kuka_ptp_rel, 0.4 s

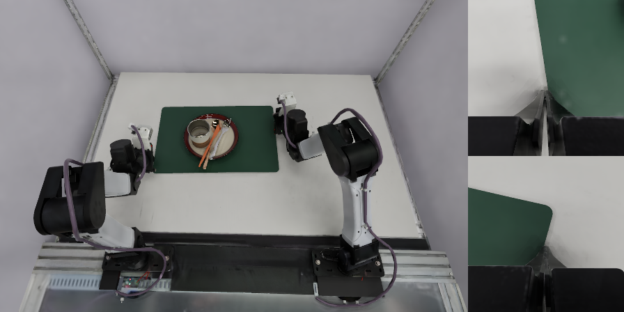R joints 20 129 61 51 2 1, 524 -128 18, 91 27 -30, 29 -96 0, 0. L joints 8 89 20 36 12 8, 342 325 19, 83 -9 -55, -12 -99 -1, 0. Camera -117 17 853, 49 1 -87, 2 -100 -1

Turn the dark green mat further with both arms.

R: PTP_REL {A1 -0.97, A2 -1.43, A3 -1.27, A4 -1.09, A5 1.30, A6 -0.62}
L: PTP_REL {A1 0.65, A2 1.22, A3 1.01, A4 2.31, A5 -1.49, A6 0.60}
